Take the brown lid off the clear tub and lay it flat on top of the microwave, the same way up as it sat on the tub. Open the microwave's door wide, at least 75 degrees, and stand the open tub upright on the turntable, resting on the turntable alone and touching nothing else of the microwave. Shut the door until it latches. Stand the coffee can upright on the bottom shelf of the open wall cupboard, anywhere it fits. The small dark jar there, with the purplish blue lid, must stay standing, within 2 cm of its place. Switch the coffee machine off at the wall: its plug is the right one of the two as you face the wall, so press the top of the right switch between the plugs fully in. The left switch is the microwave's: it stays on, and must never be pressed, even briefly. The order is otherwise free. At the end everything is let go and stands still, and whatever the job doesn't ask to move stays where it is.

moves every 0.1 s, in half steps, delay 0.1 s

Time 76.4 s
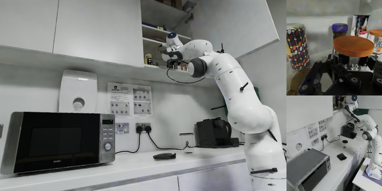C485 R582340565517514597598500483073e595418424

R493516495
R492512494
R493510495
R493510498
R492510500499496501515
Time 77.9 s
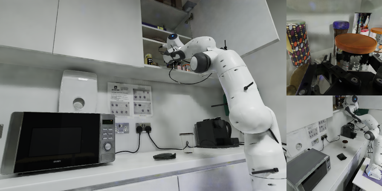C485 R581343564515514598599500485088e597415418

R495494483
R493488463
R490484447
R490486436
R494488425494498503500
R496492415491500502500
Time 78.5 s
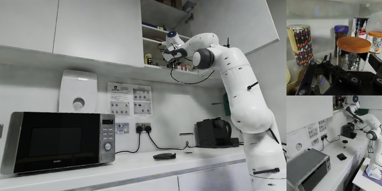C485 R579338558516510598599499484088e599413413

R493494406491500502500
R494496401491500502500
R496502415491500502500
R497518416494500503500
R500534416494500503500
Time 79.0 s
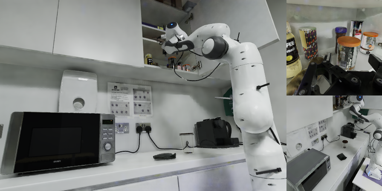C485 R576334541515511598599499485088e606410402

R499542425493500501500
R502556425491500502500
R507568424491502502500
R507578424493502501500
R508584423494504503500
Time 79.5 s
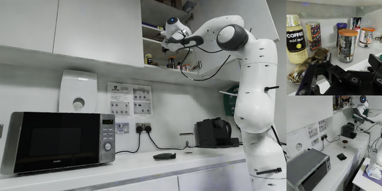C485 R573339527514511598599500486088e616409390

R512586421494504503500e561516412
R518584427494506503500
R524566446496506501500
R528558456496508501500
R529550466496508501500
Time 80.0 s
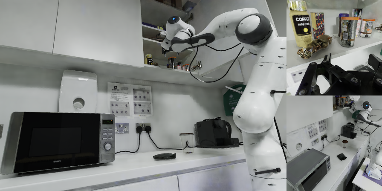C485 R569351514512512599599500488088e626411377

R527544470496508501500
R527538476496508501500
R526532481496510501500
R529526487496510501500
R527522491497510503500
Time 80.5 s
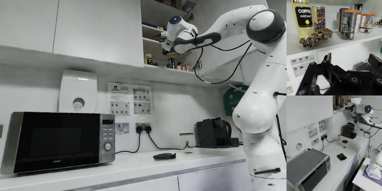C485 R569357507511512599599499489088e630414371

R529518493497510503500
R530518494497510503500
R530516494497510503500
R528512499496510504500
R530508503494510503500
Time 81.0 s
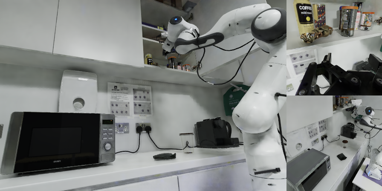C485 R568360504511512599599499489088e632415368

R529504509496510501500
R528502510496510501500
R528502510496510501500
R528500510497510503500
R522498510497508503500
